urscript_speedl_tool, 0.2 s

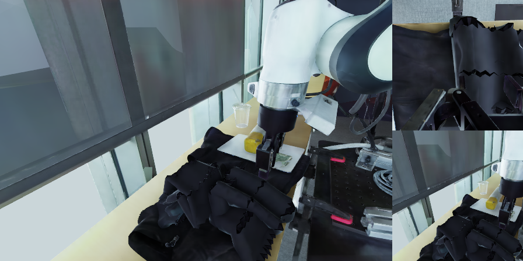R 149 291 385, -6 100 4, -56 0 -83, 53. Camera 444, -4 41 91, 100 9 0

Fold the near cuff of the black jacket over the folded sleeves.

speedl(in_tool([0.021, -0.004, 0.021, 0.00, -0.05, 0.00]), a=5)
rq_move(103)
